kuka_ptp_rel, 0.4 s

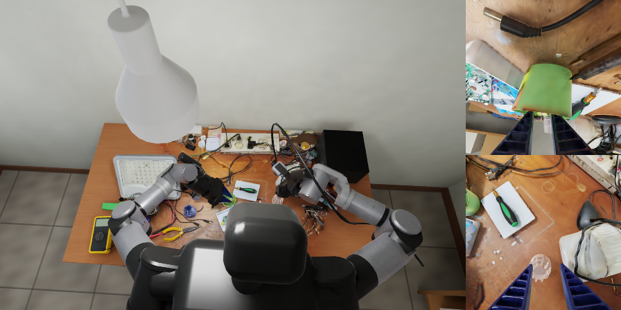R joints -51 -65 52 -118 -63 64 -72, 389 -146 136, 31 32 -89, 71 -70 0, 35. L joints -41 44 -45 -78 98 64 -22, 346 62 51, -12 -63 -76, 99 -1 -15, 22. Camera -20 29 1246, 44 3 -90, 6 -100 0

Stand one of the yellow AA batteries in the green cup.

R: GRIP(36.2)
L: PTP_REL {A1 -2.84, A2 3.77, A3 0.38, A4 -6.26, A5 -1.12, A6 2.42, A7 -3.59}
L: GRIP(30.1)
